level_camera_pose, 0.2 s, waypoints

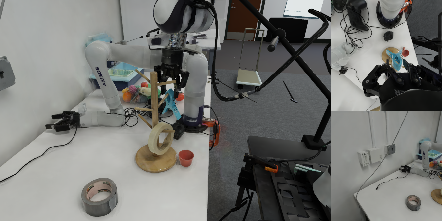R 14 319 718, -6 100 -7, 79 0 -62, 52. Camera 561, 0 48 88, 100 0 0
R503580430494600493579500438052

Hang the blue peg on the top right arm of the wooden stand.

R504581428494599492579500439053
